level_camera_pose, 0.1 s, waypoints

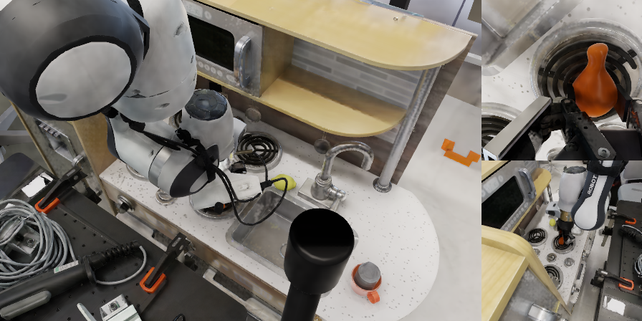R -57 780 551, -1 98 19, -96 4 -26, 43. Camera 812, 0 77 63, 100 0 0
R486695388499598519404504474043

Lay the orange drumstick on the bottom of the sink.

R486691387499598519403504474004
